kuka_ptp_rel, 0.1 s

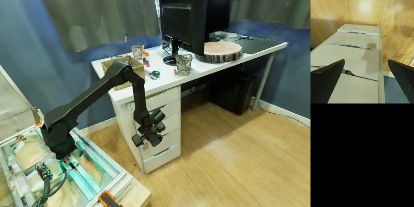R joints -8 162 69 20 -22 102, 391 9 -243, 33 33 -89, -92 33 -21, 86. Camera -40 -489 436, 59 58 -57, 66 -75 -8

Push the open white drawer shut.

END
